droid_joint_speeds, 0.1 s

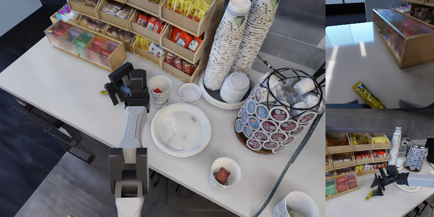R joints 31 163 141 -4 -44 -17, 535 447 24, 20 93 -32, 98 -21 -2, 73. Camera 150 -8 769, 46 28 -85, 51 -86 0

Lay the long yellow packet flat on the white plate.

[0.00, 0.05, 0.01, 0.06, 0.00, 0.00, 0.02]
